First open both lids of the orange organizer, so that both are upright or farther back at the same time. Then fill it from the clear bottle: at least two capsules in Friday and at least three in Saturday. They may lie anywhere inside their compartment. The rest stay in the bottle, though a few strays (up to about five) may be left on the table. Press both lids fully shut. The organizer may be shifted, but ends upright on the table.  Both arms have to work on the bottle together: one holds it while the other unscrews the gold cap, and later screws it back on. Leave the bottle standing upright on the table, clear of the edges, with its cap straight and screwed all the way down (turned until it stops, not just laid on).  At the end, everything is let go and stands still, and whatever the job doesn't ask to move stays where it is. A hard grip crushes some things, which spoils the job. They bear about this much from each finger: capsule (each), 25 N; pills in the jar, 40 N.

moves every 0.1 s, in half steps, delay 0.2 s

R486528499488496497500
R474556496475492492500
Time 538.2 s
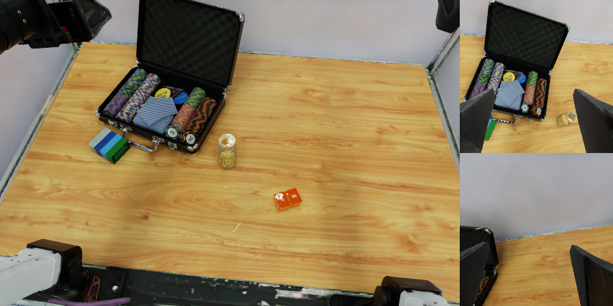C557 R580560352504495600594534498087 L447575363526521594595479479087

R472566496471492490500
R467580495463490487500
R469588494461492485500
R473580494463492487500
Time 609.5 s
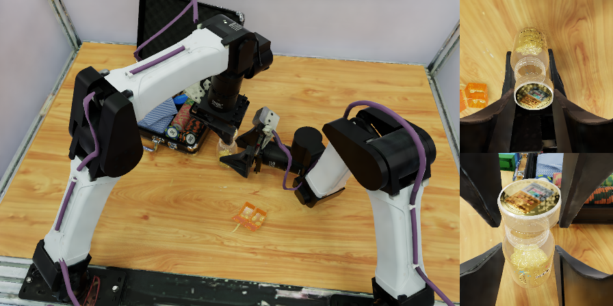C557 R499666363406505534534508594050 L503650363480598507543503590039

L496502498
hold
hold
hold
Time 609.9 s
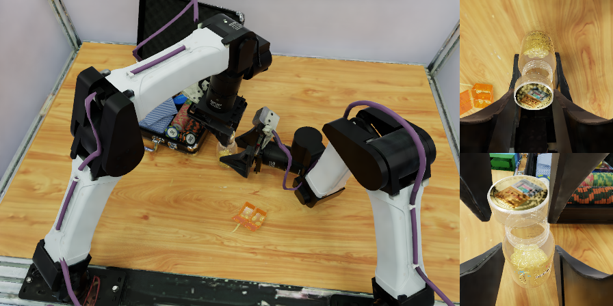C557 R499666363406505534534508594050 L502650363478597505543505590039

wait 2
L502504504
L502512504
L502516504
L502522506
L502522504
L500520500
L500516500
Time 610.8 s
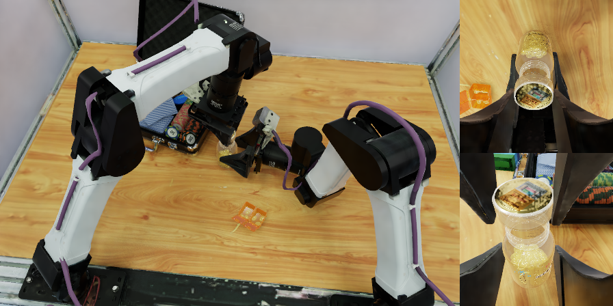C557 R499666363406505534534508594050 L503651363478597506543504590039

L498514498
L498514498
L498514498
L498512498
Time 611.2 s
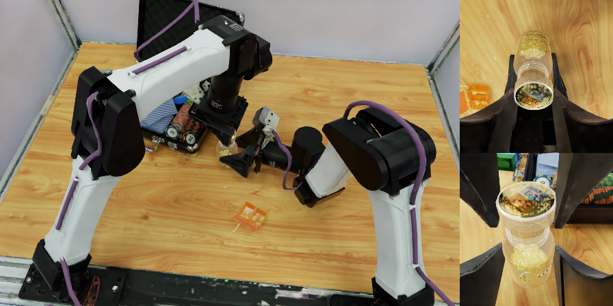C557 R499666363406505534534508594050 L503652363478597506543504590039

L500506500
hold
hold
hold
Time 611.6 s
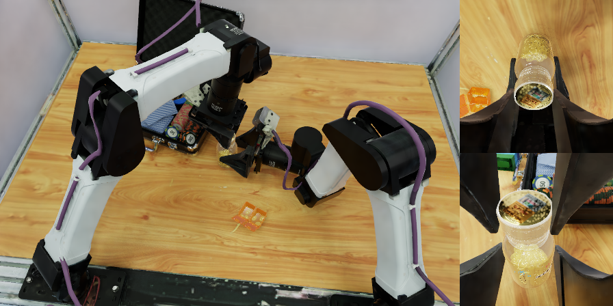C557 R499666363406505534534508594050 L503653363478597505543505590039

L500506500
L500510500
L498516500
L500518500
L500510500
L500508500
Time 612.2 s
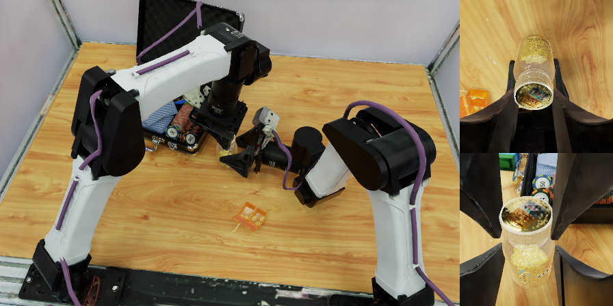C557 R499666363406505534534508594050 L503656363478597505543505590039

L500510500
L500508500
L500506500
L500504500
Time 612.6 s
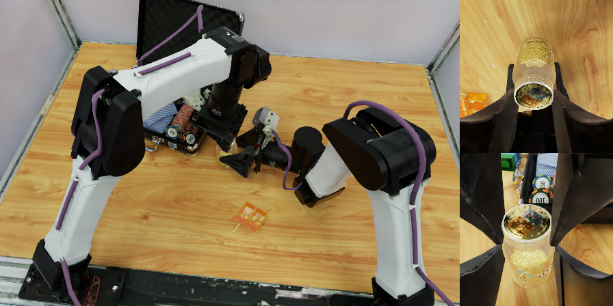C557 R499666363406505534534508594050 L503657363478597505543505590039

L500504500
L500504500
L500506500
L500504500
L500504500
L500504500
L500504500502518500490
L500504502502534500490
L500502502502548500490
L500502502500556500490
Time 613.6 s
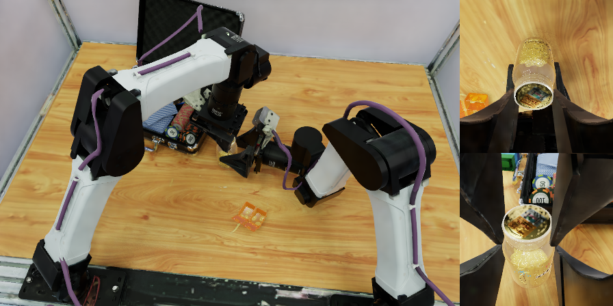C557 R499666363406505534534508594050 L503657363478597506547505588039

L500502502500562500490
L502502502502564500490
L502500502502564500490
L502500504502564500490
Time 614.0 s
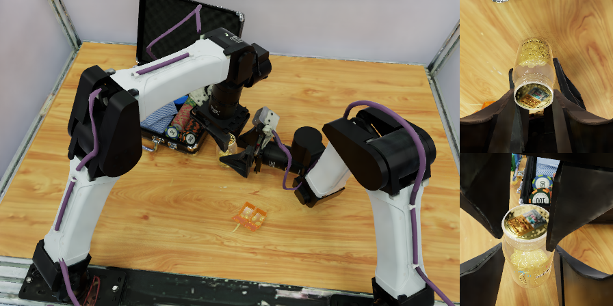C557 R499666363406505534534508594050 L502657363481598512571505570039

L502500504502566500490
L502500502502566500490
L502502502502566500490
L502502502502566500490
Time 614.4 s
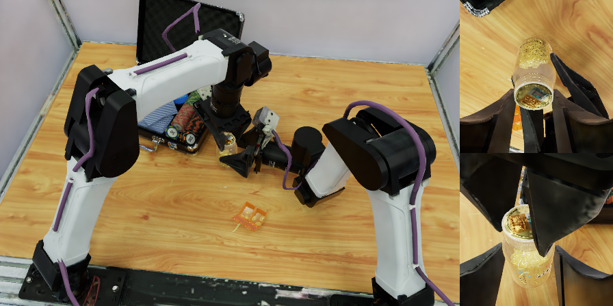C557 R499666363406505534534508594050 L502657363485598515587505550039

L502500502502566500490
L502500502502566500490
L504502502502566500490
L504502502502566500490
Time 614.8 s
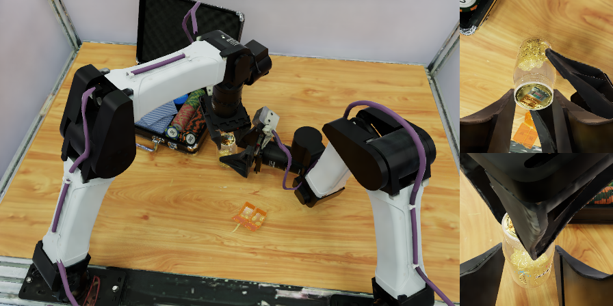C557 R499666363406505534534508594050 L502657363491598519598505519039

L504502502502550500490
L504502502502534500490
L504502502502530500490
L504502502502530500490
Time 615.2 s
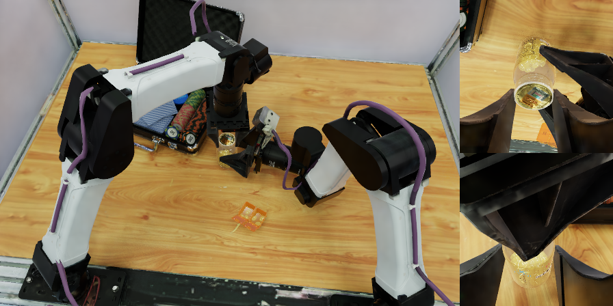C557 R499666363406505534534509594050 L502657363495598520600505500039

L504502500502534500490
L504502500504536500490
L504502500504538500490
L504502500504538500490
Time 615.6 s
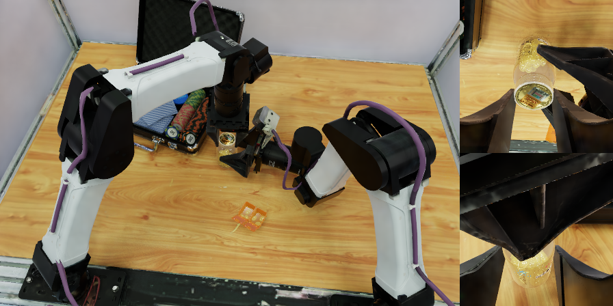C557 R499666363406505534535509593050 L502657363498598520599505489039

L504502500502536500490
L504502500502536500490
L504502500502538500490
L504502500502538500490
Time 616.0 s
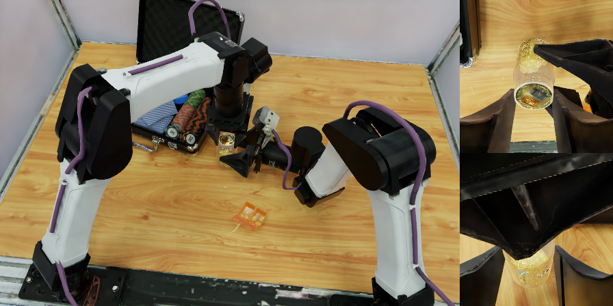C557 R499666364406505534535509593050 L501657363501598520597504475039

L500500500500500500490
R502502496 L500500500500500500490
R500502496
R500502494
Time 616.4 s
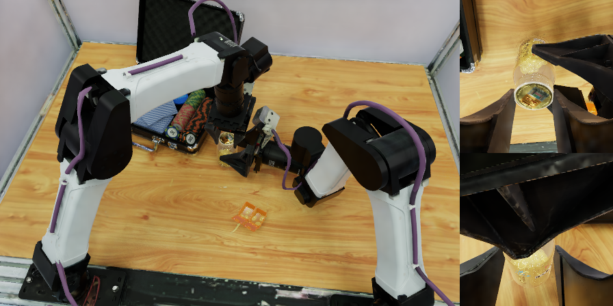C557 R499666364407505535536509593050 L501657363502598520595504470039

R500502496500498500526 L500500500500498500518
R500502496500498500526 L500500500500498500518
R500502496500498500524 L500500500500498500518
R502494502
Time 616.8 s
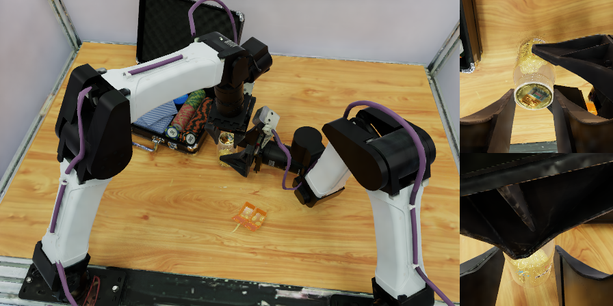C557 R499668363406506534534510593072 L501657363502598520595504470054

R502486504508502503500
R502486506508502503500
R500486504508502503500
R500486504506502503500
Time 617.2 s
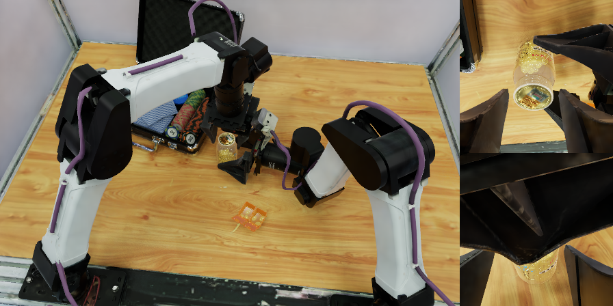C557 R499668362406507533533511594075 L501657363502598520595505471056

R500490504506502502500
R526480496498506498500
R551468486490510497500
R566456478481514494500 L500474498
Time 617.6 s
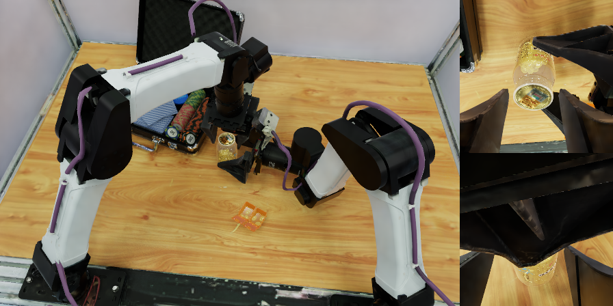C557 R499668362406506533533509594075 L501657363502598520596504471056

R571434486482518495500 L500448498
R557440487475520492500 L497432484508504495500
R545466482463522489500 L494424472515506493500
R532496479453524486500 L483436445523510488488
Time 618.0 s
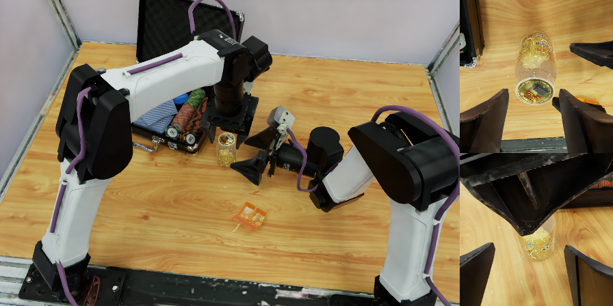C557 R509658358409510540541514590075 L500653362500598520596505471056

R529510482447528484500 L480430429533512481488
R523522482451526486500 L497434442536514477491
R522522480449526486505 L510438447542514472490
R518518478449528486505 L512450453544512472491
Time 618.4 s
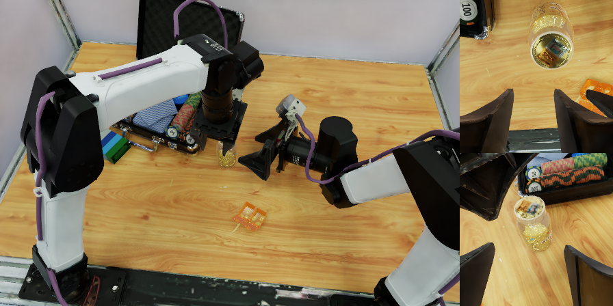C557 R514656357415522547552525581075 L493648350503596527594506467043

R514510481455524488500 L509466457538510477493
R515496483455526488500 L514462453540512475490
R515488487455530488500 L520460452544512470491
R515480489451534486500 L523474442546512472492
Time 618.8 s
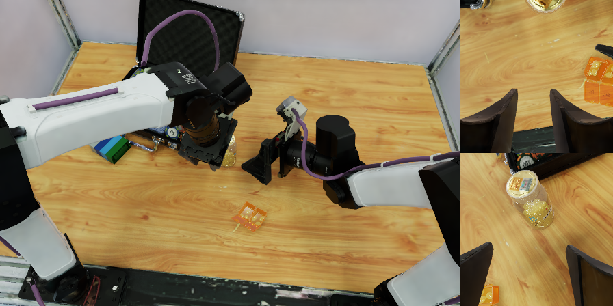C557 R516660353421537549561536571079 L491646341510592538593506462033

R515476485451536486500 L531478437546512470500
R519480482447536484505 L548486448544510468500
R522486476445538485505 L554496453542508468500
R524488474444538483506 L565504459540506471500
